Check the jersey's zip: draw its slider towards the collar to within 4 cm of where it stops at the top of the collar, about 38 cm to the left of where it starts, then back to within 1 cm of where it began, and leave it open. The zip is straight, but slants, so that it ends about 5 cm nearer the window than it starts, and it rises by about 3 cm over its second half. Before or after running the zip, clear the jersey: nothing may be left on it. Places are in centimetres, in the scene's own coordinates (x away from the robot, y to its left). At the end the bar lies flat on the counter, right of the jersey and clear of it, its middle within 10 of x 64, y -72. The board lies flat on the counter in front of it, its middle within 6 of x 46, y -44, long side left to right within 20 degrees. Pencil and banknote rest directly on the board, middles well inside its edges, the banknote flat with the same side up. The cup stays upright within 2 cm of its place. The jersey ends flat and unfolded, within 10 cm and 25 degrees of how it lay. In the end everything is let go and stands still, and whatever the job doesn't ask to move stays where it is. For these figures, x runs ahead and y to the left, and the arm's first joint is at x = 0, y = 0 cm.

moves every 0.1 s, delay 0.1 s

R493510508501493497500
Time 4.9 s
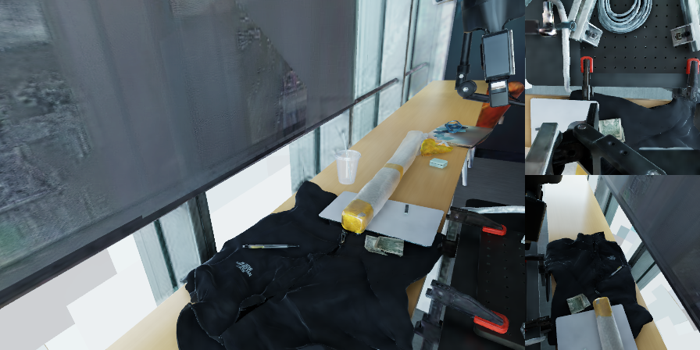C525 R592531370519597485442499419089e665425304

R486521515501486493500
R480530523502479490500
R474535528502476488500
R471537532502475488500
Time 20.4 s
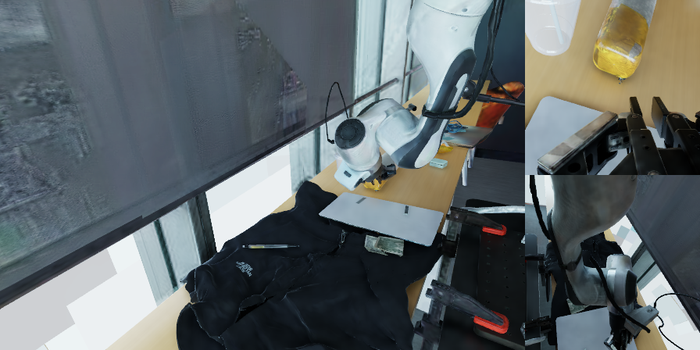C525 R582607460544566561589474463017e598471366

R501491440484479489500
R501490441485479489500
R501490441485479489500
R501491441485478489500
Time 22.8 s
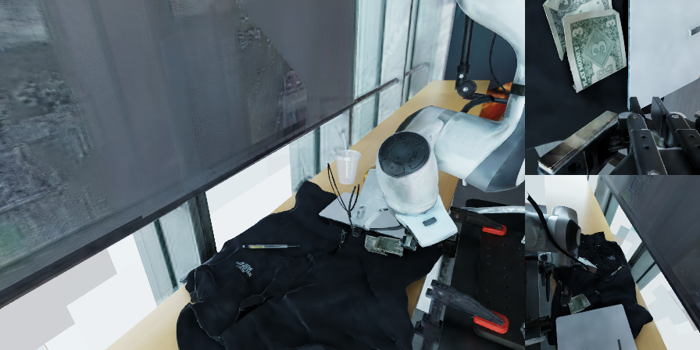C525 R583610395539578548549438561017e601451349

R495510497
R494507498
R494505499
R494503499
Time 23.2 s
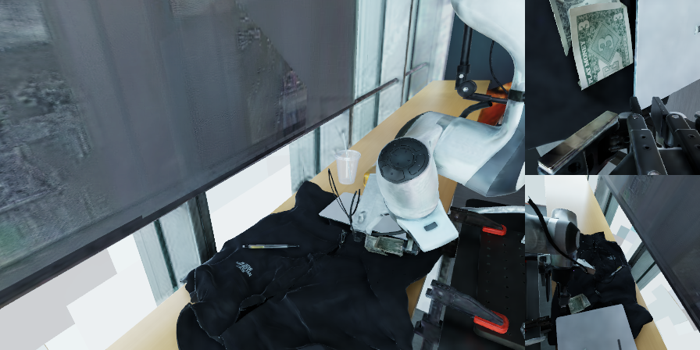C525 R583612394540578548548438562017e600452349

R494503499
R494502499
R494502499
R495502499
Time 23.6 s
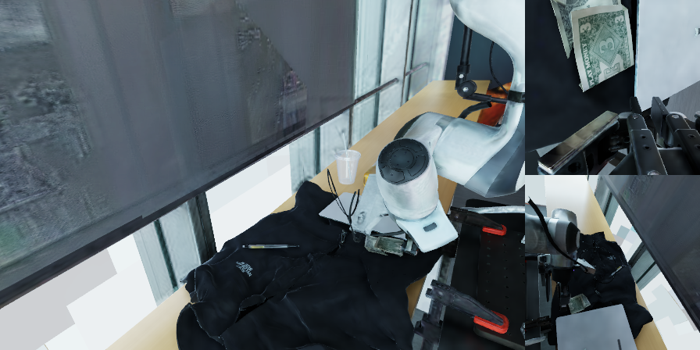C525 R583612394540578548548438562017e600452349

R497503498
R498502498
R499502499
hold
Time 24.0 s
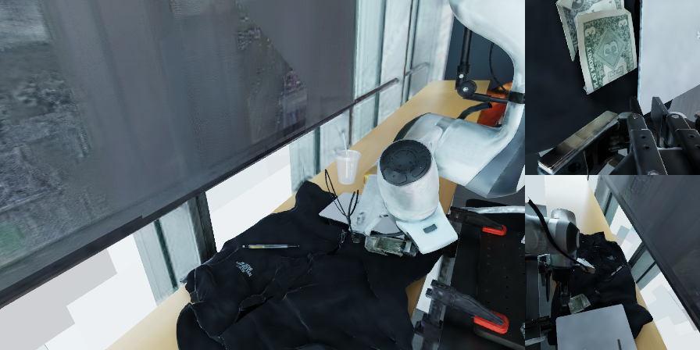C525 R582612394538578549549438562017e600453349

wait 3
R502504502
R504508504
R505512505
R506515507
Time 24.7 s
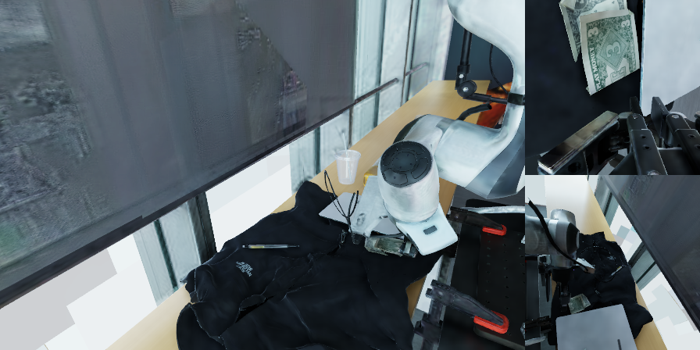C525 R582613394538579549549438562017e599454350

R507516509
R507516510
R508513510
R508510511
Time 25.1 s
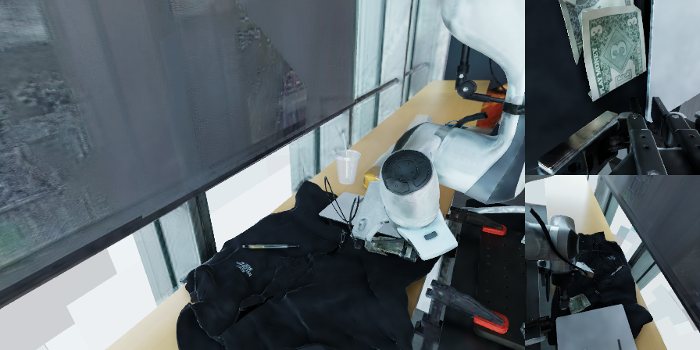C525 R583617395538579549548438562017e598456351

R508508511
R507506511
R506504509
R506504509
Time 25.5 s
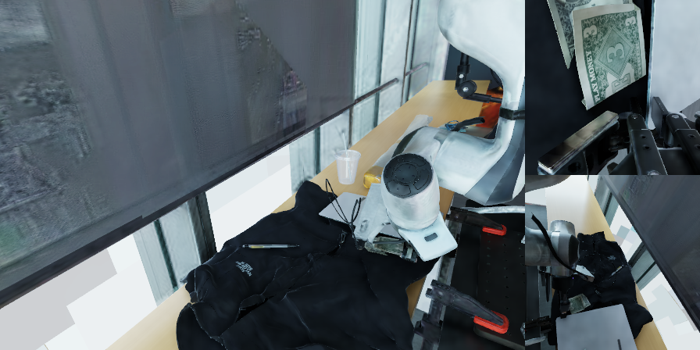C525 R585619397538579549548438562017e597458353

R508506510
R508506509
R507506508
R507506507
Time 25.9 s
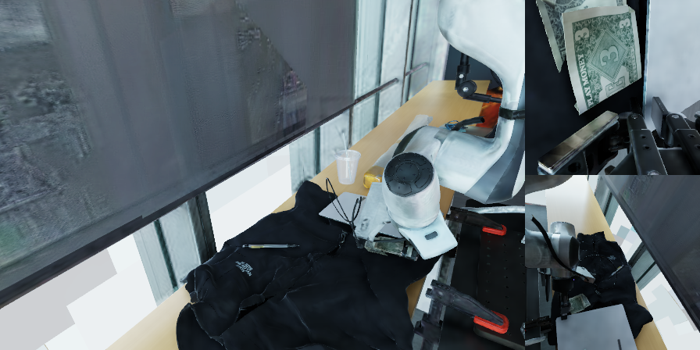C525 R585619399537579549548438562017e597458353

R506506506
R506507506
R506507506
R506507506
R506507506499501500484
R506507506499501499484
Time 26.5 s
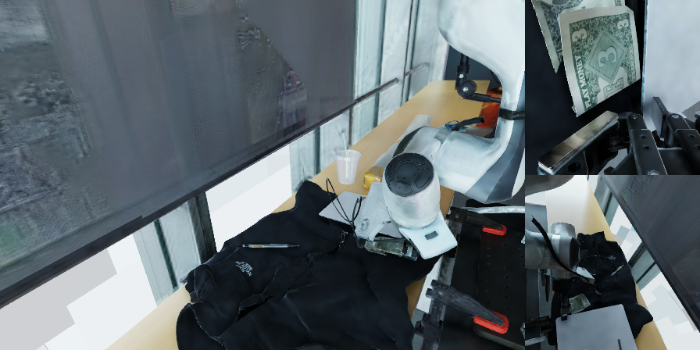C525 R586620399537579549549438562015e597459354

R506506505499501499487
R505506502499500500488
R504506501499500500488
R504506501499500500488
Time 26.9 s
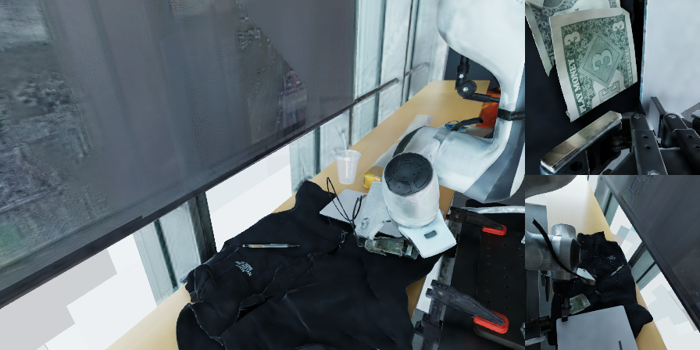C525 R586620400538578549549438561012e597459354

R504505500
R504505500
R504505500
R504505500
R504505500
R504505500
R504505500
R504505500
R504505500
R504505500
R504505500
R504505500
R504505500
R504505500
R504505500
R504505500
R504505500
R503491502
R502478504500501499490
R502464505
R502451506
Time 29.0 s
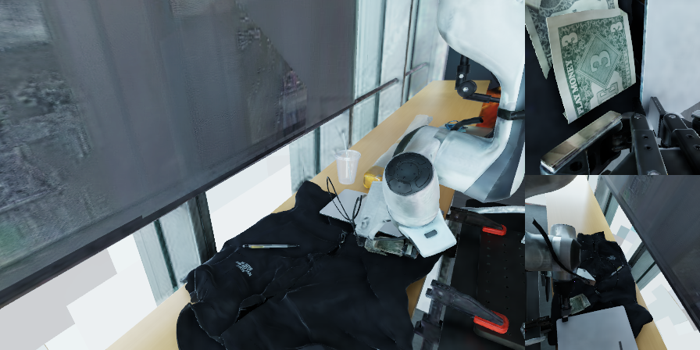C525 R586619401537578550549438561012e598458354

R505441508500500497490
R509435509501500496490
R514431510502500495491
R517431511503500495492
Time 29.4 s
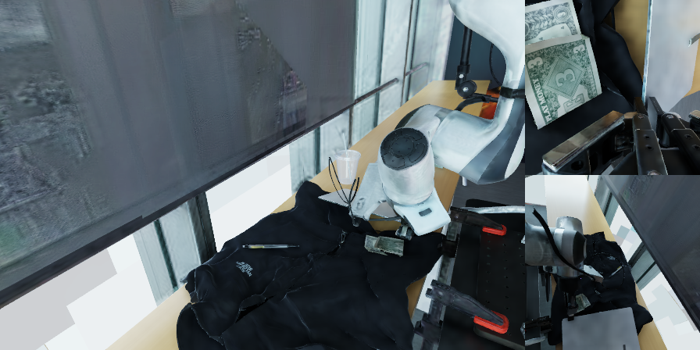C525 R585609406537578551549438560008e603452352

R516425509505500495493
R514419506508501495494
R512434499506501495495
R511452492503500496500
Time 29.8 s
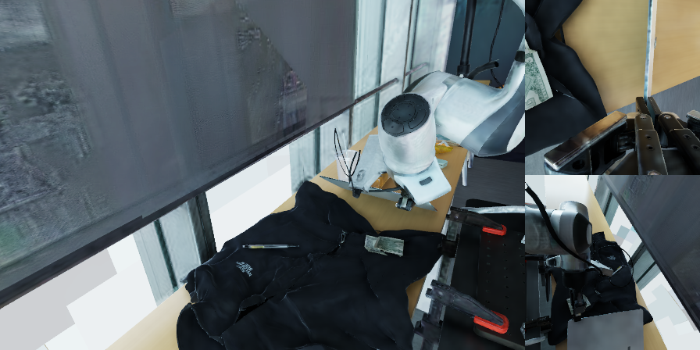C525 R586593413538574555549433556005e610443348

R511470487501500496500
R510481485500500495497
R509484486500501495497
R508485488500501495497
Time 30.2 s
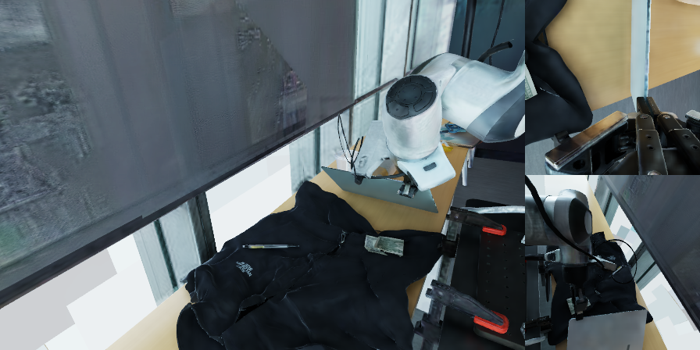C525 R587587413538573557548432555004e615439344

R506486489500500497497
R504488493
R502491497
R501495500
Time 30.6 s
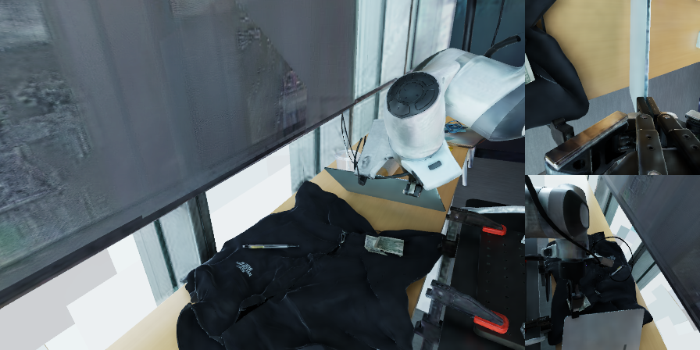C525 R588584410540572556546431555004e616437342

hold
R499502502
R499503502
R499503502
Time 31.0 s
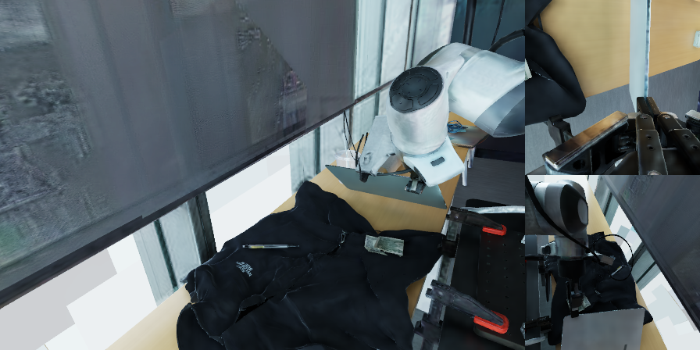C525 R589582410540572557546431555004e617436341

R499503502
R499503502
R499503502
R499503502
R499503502
R499503502
R499502502
R498502502
R498501502
R499501502
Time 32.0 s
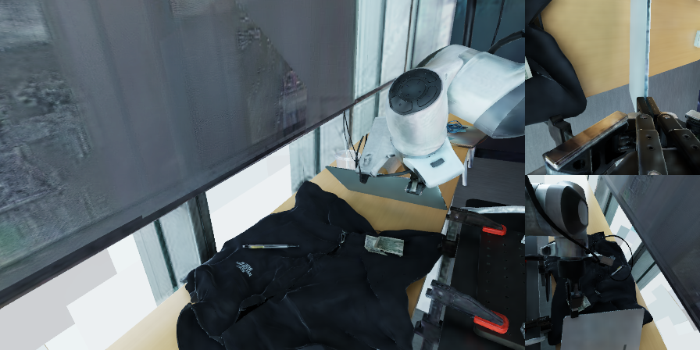C525 R589583410541572557546430555004e617436341

hold
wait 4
R504495505496500503497
R508490510491500505497
R512485515487500507497
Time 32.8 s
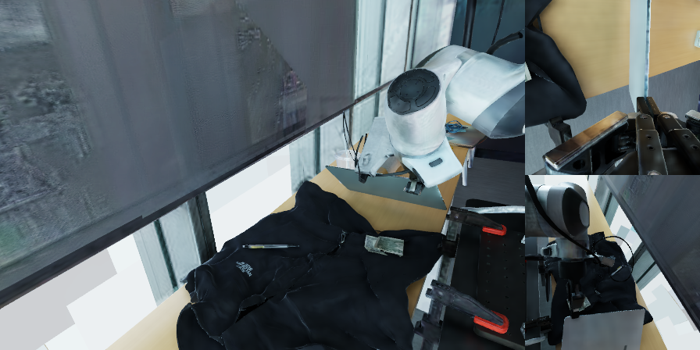C525 R589583411540573556547431556004e617436342

R514479518484499509497
R515477517484498510497
R516478514483498510497
R517483510483497510497
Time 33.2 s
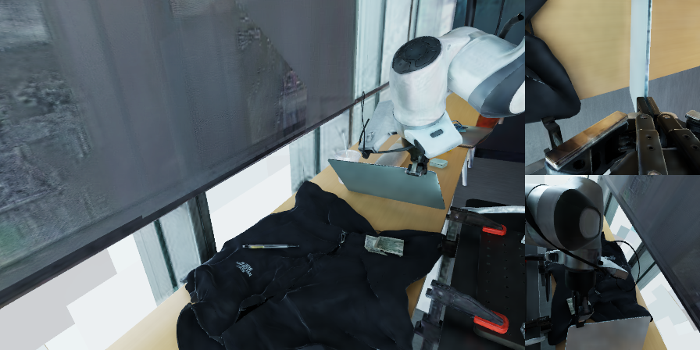C525 R593579418535582545553443563004e624434343

R517487508484497511497
R517491507485497511497
R515494505486497510497
R512496502488496509497
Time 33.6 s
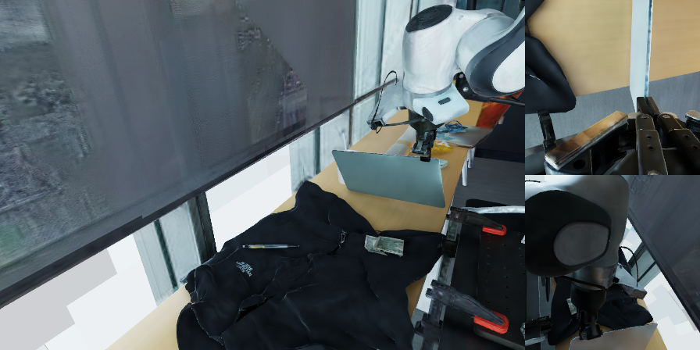C525 R598575425526591532558458569004e631431343

R508501499490496507497
R505504497492496506497e538501520
R503504496493496504497e533502518
R504507497495496503497e527504518
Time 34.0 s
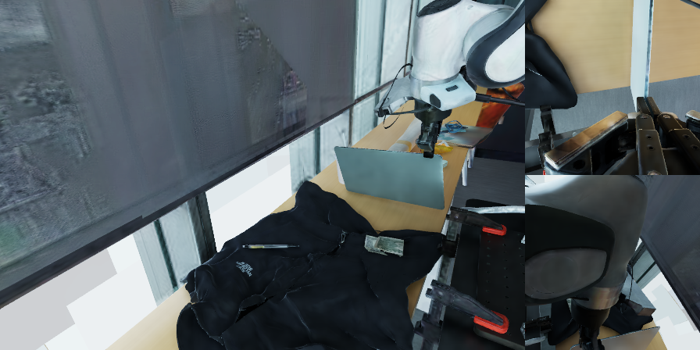C525 R600574427520595526561467572004e638431345

R504510498496496501497
R502510498497497500497
R499512497497497499497
R497513497497497499497
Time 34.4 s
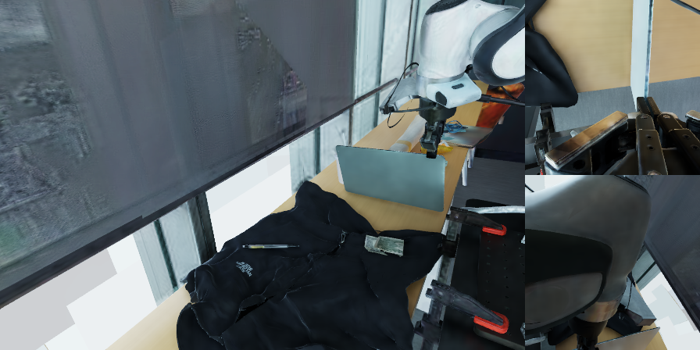C525 R602575427517596524561471573004e644431348

R497511497497497499497
R497510497498497499497e508506513
R498508497498497499497e508505511
R498507497
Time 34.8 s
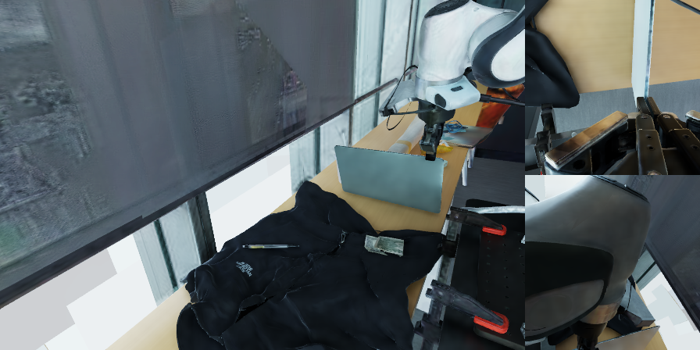C525 R602576427517596523561472574004e644432350

R498506497
R498505497
R498504496
R498503497
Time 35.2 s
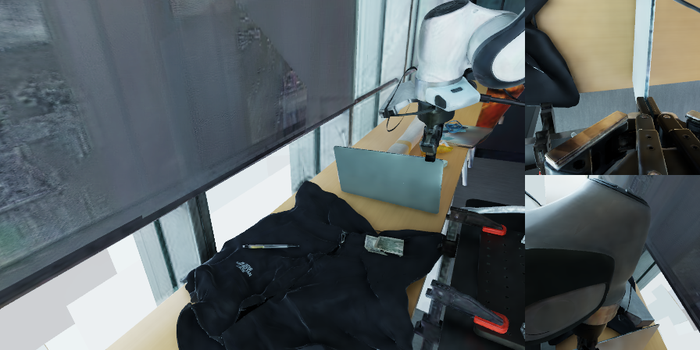C525 R602577427517596522559472575004e646433352

R499503498
hold
hold
hold
